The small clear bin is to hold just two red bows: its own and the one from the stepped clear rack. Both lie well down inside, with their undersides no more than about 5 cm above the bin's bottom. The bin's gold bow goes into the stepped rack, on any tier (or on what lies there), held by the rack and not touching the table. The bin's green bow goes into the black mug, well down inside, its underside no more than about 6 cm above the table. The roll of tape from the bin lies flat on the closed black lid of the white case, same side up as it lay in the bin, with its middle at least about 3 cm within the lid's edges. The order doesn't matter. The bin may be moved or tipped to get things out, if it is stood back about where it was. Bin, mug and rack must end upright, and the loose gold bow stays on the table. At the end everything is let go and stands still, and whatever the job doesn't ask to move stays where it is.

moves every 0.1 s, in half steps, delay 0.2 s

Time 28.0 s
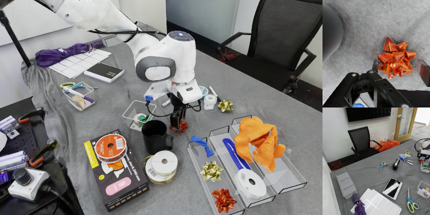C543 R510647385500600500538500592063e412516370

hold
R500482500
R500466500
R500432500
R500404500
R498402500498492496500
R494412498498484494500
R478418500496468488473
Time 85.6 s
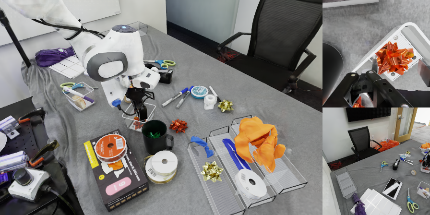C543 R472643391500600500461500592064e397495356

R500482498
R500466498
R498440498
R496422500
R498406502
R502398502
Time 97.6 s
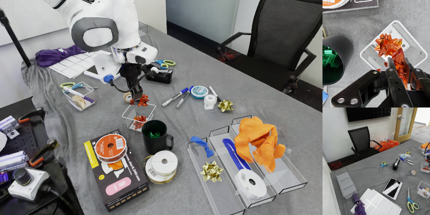C543 R471621391500600500461500592018e383484358

R506498502
R504498500
hold
hold
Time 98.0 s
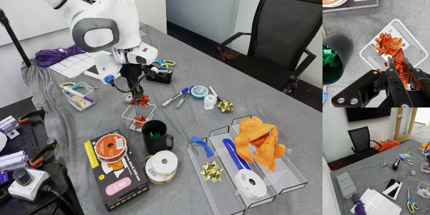C543 R472621391500600500462500592018e383484358

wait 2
R498518500
R498534500
R498558500
R502572498
R504566496
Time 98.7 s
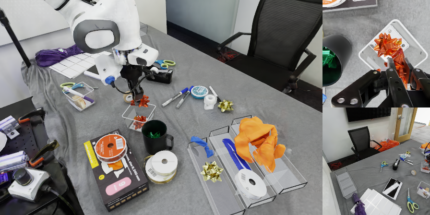C543 R471623391499600501462499592018e385485358

R506562498
R508550498
R510542500496504496490
R510534500496504496490
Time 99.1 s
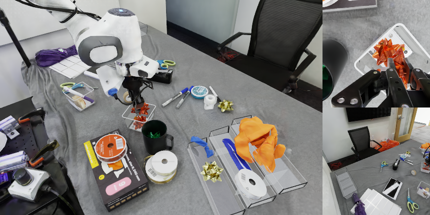C543 R470633391498600502460498592018e391489357

R508528498496504496490
R508520498496502496490
R506518498496502496490
R506518498496502496490
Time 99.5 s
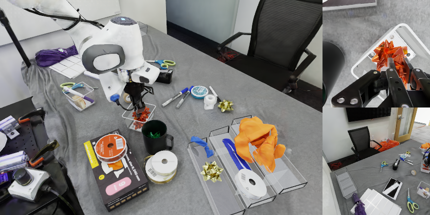C543 R471637391498600502461497592018e394492357

R506520498494504496490
R506522498494504496490
R506518498496504496490
R506512498496502496490
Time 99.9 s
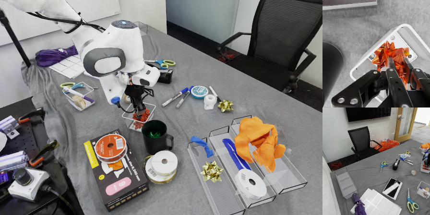C543 R471640391498600502461498592018e395493357

R506506496496502496490
R506504496496502496490
R506502496496502496540
R504502496496502496540
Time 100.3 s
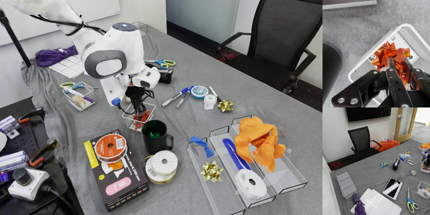C543 R471641391498600502461497592018e396494357

R502504498496502496540
R502502500498502498536
R500502500498502498526
R498500500500502500516
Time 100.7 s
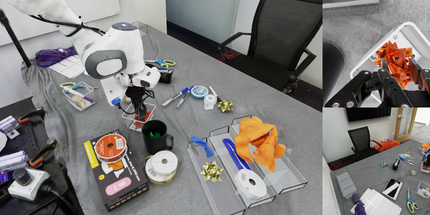C543 R472641391500600501461499592043e396494358

R498500498500500500507
hold
hold
hold
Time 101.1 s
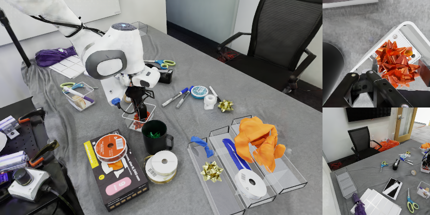C543 R472641391500600500462500592064e396494358

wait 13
R500478502
R500460502
R500432502
R496412500
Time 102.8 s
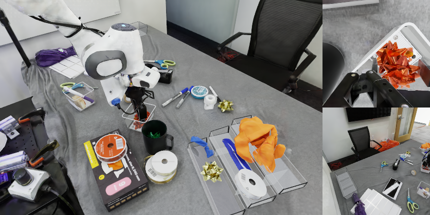C543 R472641391500600500461500592064e396493358

R486410504498498504500
R478416512498494504500
R470438523498478506500
R465456531498464506500
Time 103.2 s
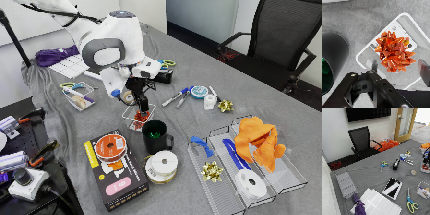C543 R474630392503600501460500592064e391489357

R461474547498444506514
R459484559498430506514
R455490571498424506511
R455492575496424504500
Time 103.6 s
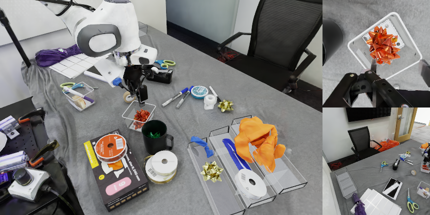C543 R470626399502600501438500579077e387486359

R454496581496420504500
R454498585496414502500
R458504585496410502500
R462510583496410502500
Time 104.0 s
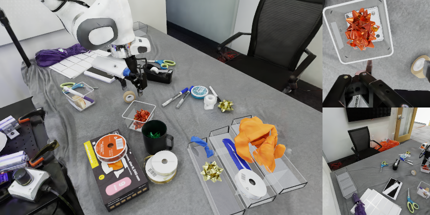C543 R464625412501600502412500548078e386486361

R469518575496410504500
R475522568496410504500
R483524554496418504500
R493522544496426502500
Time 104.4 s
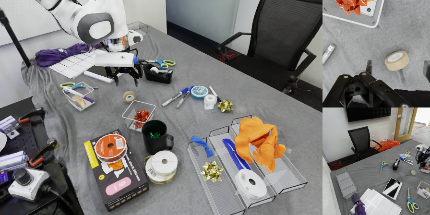C543 R457626423501600502400501503078e388487362

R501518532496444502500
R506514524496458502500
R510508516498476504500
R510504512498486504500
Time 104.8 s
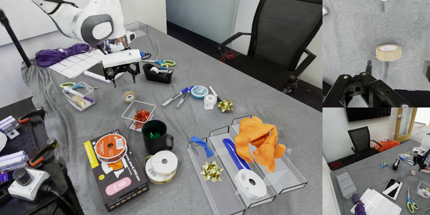C543 R455629428501600501404501473078e390489363

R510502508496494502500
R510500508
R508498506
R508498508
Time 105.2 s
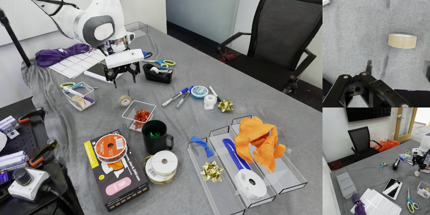C543 R455630428501600502406501465078e391490363

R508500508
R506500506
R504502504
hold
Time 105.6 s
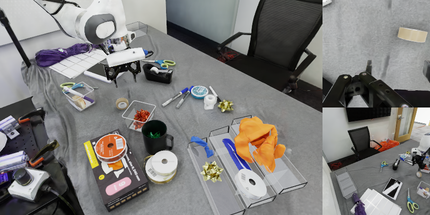C543 R456630429500600500407500464078e392491363

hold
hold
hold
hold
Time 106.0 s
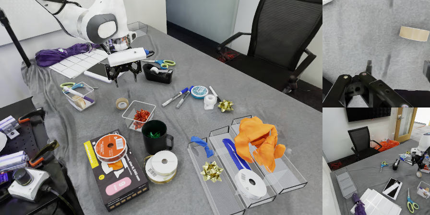C543 R456630430500600500407500464078e393491363

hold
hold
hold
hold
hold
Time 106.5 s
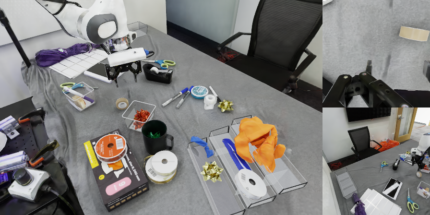C543 R456630430500600500406500465078e393491363

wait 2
R490500480500506500500
R483500464500510500500
R471502437500518500500
R462502417502526500500
R467498433504522498500
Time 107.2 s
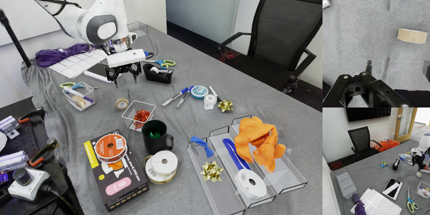C543 R455631426499600498405499469078e392490362

R471514451504516498500
R477530470504510498500
R482548488506506498500
R488556496506504498500
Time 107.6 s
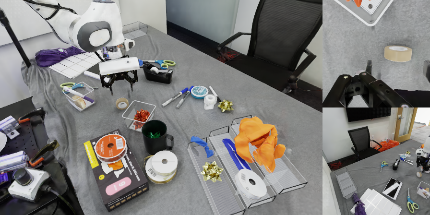C543 R452633417499600498403498477078e390489361

R492550506506502498500
R496548510
R498544512
R502538512
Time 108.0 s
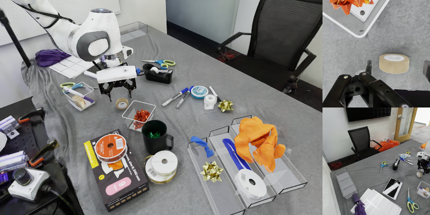C543 R450640415499600498402499478078e392491361

R504534514
R506526514
R508524514
R508524514
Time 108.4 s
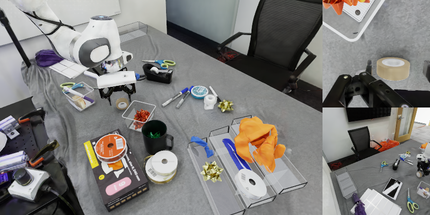C543 R449644415499600498402499479078e394493362

R508526514
R508528514
R508524514
R508518514
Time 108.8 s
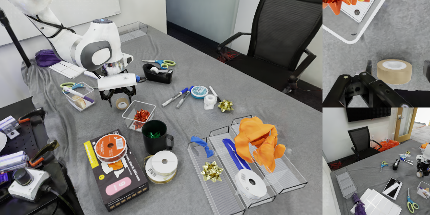C543 R449646415499600498402499479078e396494362

R506512514
R506508514
R506506514
R506506510504500500460
